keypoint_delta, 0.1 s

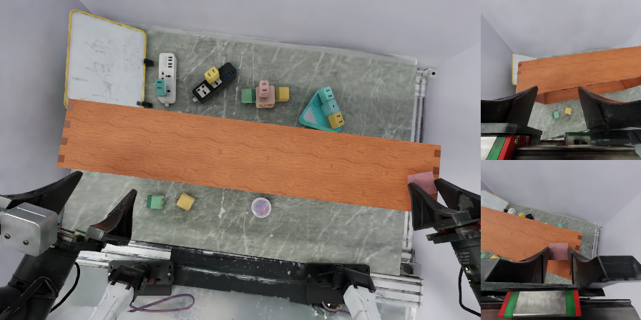R 322 437 -13, -17 33 93, 98 -2 18, 44. L -217 414 -13, 28 29 91, 95 0 -30, 92. Camera 853, 1 100 7, 100 -1 0

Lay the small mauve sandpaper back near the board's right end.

R502517498505500499469502497 L500500500505500498496500501
